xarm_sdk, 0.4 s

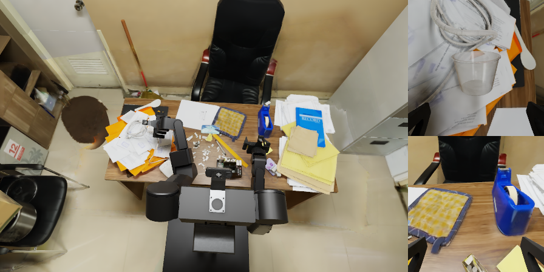R 445 -229 167, 93 0 -36, -1 -100 -3, 99. L 486 345 181, 36 47 -81, 92 -2 39, 99. Camera -159 48 1349, 46 1 -89, 6 -100 2
right.set_servo_cartesian([445.1, -228.9, 166.9, -174.5, -68.7, -5.9])
right.set_gripper_position(844)
left.set_servo_cartesian([486.4, 345.4, 181.5, 153.9, -26.2, 100.7])
left.set_gripper_position(842)

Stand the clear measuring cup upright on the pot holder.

left.set_servo_cartesian([509.2, 372.7, 145.0, 168.6, -20.8, 99.1])
left.set_gripper_position(850)
